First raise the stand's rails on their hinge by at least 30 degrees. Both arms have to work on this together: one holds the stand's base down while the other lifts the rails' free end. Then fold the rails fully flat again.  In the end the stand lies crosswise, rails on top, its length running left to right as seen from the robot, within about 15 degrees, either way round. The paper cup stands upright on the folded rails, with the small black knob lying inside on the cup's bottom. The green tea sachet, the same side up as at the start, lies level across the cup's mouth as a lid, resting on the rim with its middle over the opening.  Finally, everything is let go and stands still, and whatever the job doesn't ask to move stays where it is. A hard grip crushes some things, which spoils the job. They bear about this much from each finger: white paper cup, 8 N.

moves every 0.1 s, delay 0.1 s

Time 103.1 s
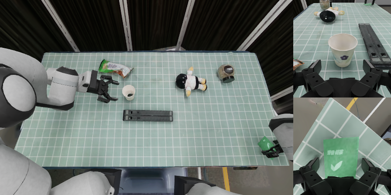C569 R660714262500600500417500444085e599560238 L465697334587550499499500400085e421567269

hold
R500500501500500500479 L514508498
R500500501500500500479 L527515498
R500500501500500500483 L539522496
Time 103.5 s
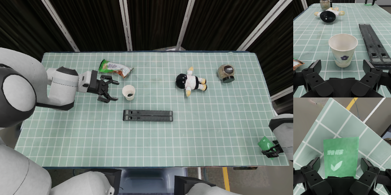C569 R660714262500600500417500444072e599560237 L467698335587549499499500400085e421568270

R499501500500500501492 L533522496
R499503500 L526520497
R499504500 L518516499
R499502500 L511512501
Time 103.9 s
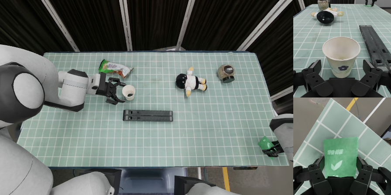C569 R660713262500600500417500444064e598559237 L476702333588548498498499400085e423570273

R500500500 L507510501
R500495501 L505508501
R500491501 L504507502
R492478504 L504506502500499503476
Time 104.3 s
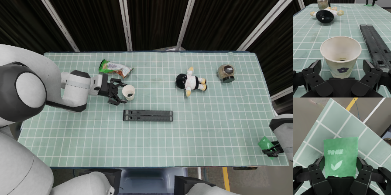C569 R660713261500600500417500444064e597559236 L477703333588548498498499400085e423571274

R485466508 L504506502500499503476
R478456512 L504505501500500502479
R469453515 L503503499500500501488
R463454516 L501502499
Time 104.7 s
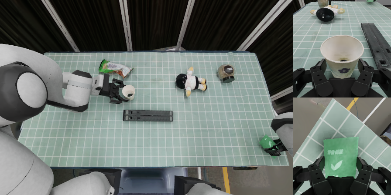C569 R658705264500600499419500442064e592555232 L478705334587550499499500400061e423571274

R460457515
R456463515 L498495500
R454469515501502500500 L499489500
R453473515501501500500 L499483500
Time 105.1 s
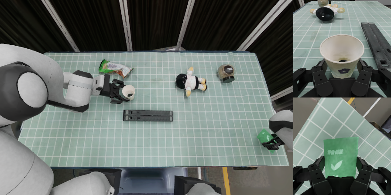C569 R647695270500600500419500442064e584549222 L478705334587550499499500400061e424571274

R452479516 L506474492
R451484518 L512466483
R451487519500501500500 L518460474
R452489519 L523465465
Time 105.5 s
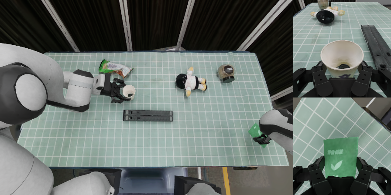C569 R634690276500600500419500441064e579547215 L481700332587549500499501400061e426567271

R452490519499500500500 L525472459
R453490518 L527480456
R454490518500500500500 L527487455
R454490518 L527491456
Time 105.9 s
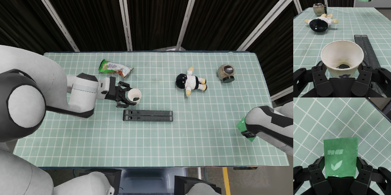C569 R620689283499600500421500439064e575546212 L490695322588548499499499400061e430561265

R455491518500500499500 L526492458
R454491518 L526495459
R454491518 L525497460
R454491518499501500500 L524498461
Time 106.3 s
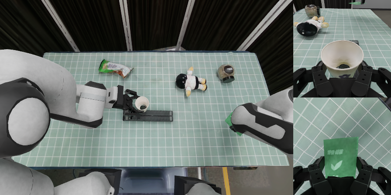C569 R607687289500600501422500437064e572546211 L500695311588548499500499400061e435558261

R454491518 L515498472
R455491519499501500500 L506496483
R458491519 L499495493
R469492515 L497494499
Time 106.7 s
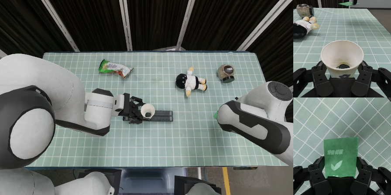C569 R593686295500600500424500435064e570545211 L504695304587549498499498400061e438557260

R474492514 L497494499
R478492512 L497495499
R480493512500502500500 L497495498
R481494511 L498496498
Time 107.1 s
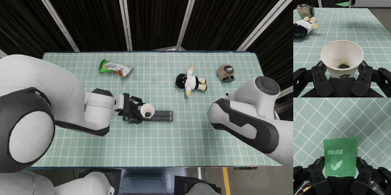C569 R586685298500600501424501435064e569545212 L504695304587550499499500400061e438556258

R483495510 L499497499
R485495509
R487495508499503500500
R488496508499503500500
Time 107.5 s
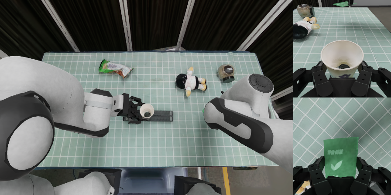C569 R582684300500600501425501434064e568545212 L503694304586550499499500400061e439555257

R489496508499503500500
R489497508499503500500
R491497506498503500500
R493498505498503500500
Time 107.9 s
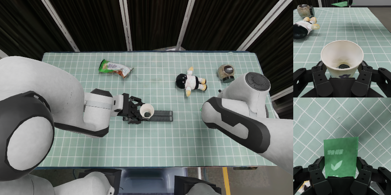C569 R580683301500600502425501434064e568545212 L503694304586550499499500400061e439555257

R495498504498503500500
R496499504499503500500
R497499504499503500500
R497499504499503500500
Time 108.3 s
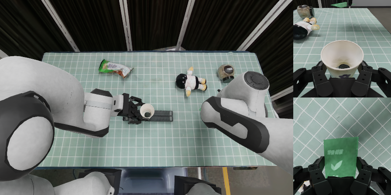C569 R579683301500600501424501435064e568545212 L504694304587550499499500400061e439555257

R497499504
R498500503
R499501502
hold
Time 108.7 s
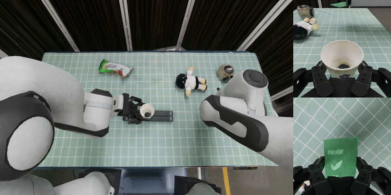C569 R579683302501600501423501436064e568546212 L504694304587550499499500400061e439555257

hold
hold
hold
hold
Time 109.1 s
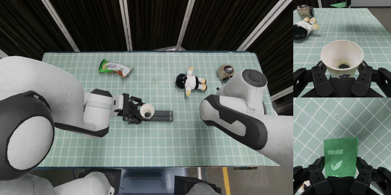C569 R579683302501600500423500436064e568546213 L504694304587550499499500400061e439555257

hold
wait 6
R485499500 L501504499
R470498501 L502507499
R458498501 L502509500
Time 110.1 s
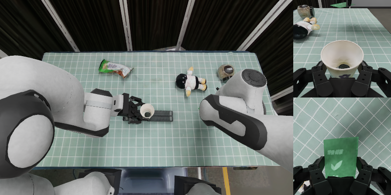C569 R576683302500600500423500436064e567546213 L504694304587549499499499400061e438556258

R450498501 L502510500
R449497500 L501510501
R451497499 L500510501
R453497500 L500510501
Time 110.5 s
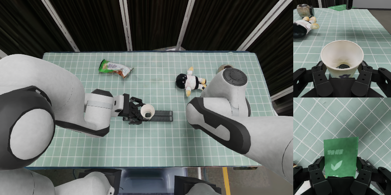C569 R561683303500600500423500436064e565546213 L504696304588548498499498400061e438557260

R454497500 L500509501502501502500
R454497501 L499509501502501502500
R454498501 L499509501503501503524
R453499501 L499508501503501503524
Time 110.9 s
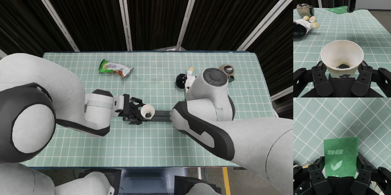C569 R546682303500600501423501436064e562546213 L505697304588548498499498400064e437558262

R453500502 L499508500503501503521
R453501502 L499507500502501503513
R452502503 L498507500502500503505
R453502503 L498506501502500503500
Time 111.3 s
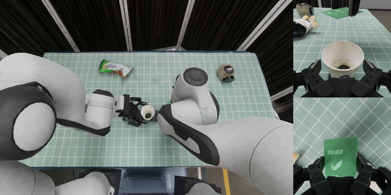C569 R532681303500600502423501436064e560546215 L505698304588548498499498400085e437559262

R453503503 L484503501503500503500
R454503503 L469500501503501503500
R454503504 L456496500503501502500
R467503504 L462494498502502502500
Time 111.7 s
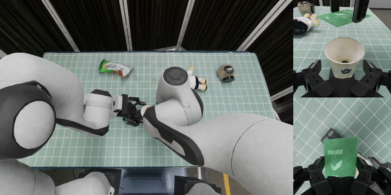C569 R517681303499600501423500436064e558547218 L499699305587549499500498400085e436558262

R470507504 L462484497
R471511505 L462477494
R467515505 L459471492
R474513505 L467474491
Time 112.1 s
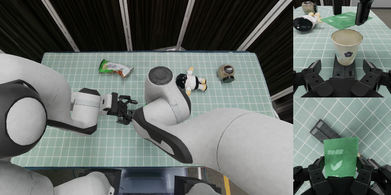C569 R507682303499600501423500437064e555548222 L488696306587549499500499400085e433557259

R483512505 L468471490
R494510505 L468468489
R499508505 L465464489
R501506505 L471471490
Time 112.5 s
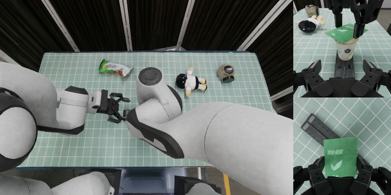C569 R503684303500600499423499437064e554549226 L479688307588548499499499400085e433553252

R501505505 L481480490
R501505506 L492489488
R501505506 L498494487
R501506506 L499496488
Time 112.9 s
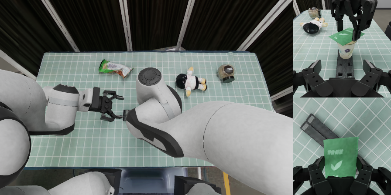C569 R503685303500600499423499437064e554549227 L475684306587549500500500400085e433551246

R501506506 L498497491
R501505506 L498497495
R501505506 L499497498
R501504506
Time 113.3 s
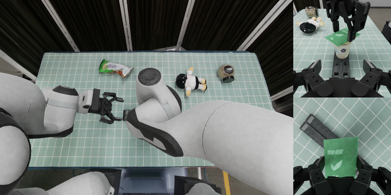C569 R503686303500600499423499436064e554550228 L474683304586550498499499400085e434550244

R501504505502500500518
R501503504501500500518
R501502503500500500515
R501501501500500500506
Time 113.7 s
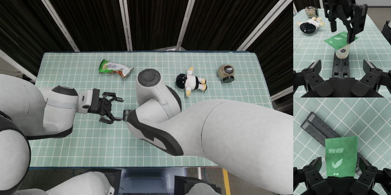C569 R503687304500600500423500436082e553550229 L474683304586551499499500400085e435550243

R502485501
R503470500
R504464499
R513457495
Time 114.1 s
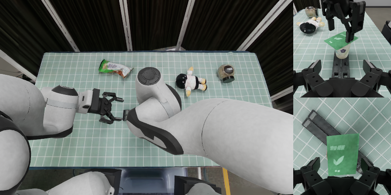C569 R503683306500600501422501437082e554549227 L474683304586551499499500400085e435550243

R520456492
R524459491
R520470490
R520477489498498500500
